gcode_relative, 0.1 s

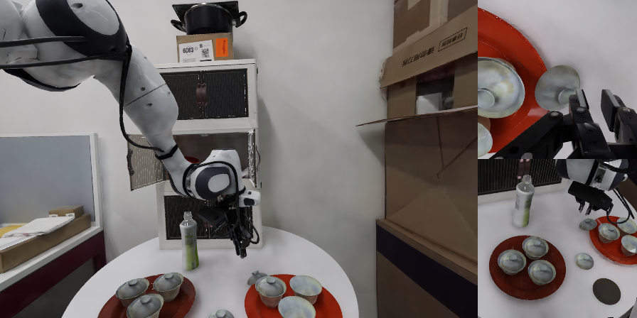R 626 -136 113, 12 -10 -99, 57 82 -1, 20. Camera 25 -382 459, 92 37 -6, 37 -93 -4

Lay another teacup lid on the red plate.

G91 G1 X0.4 Y-0.9 Z-6.8 A-2.9 B1.6 C0.4 S45.4
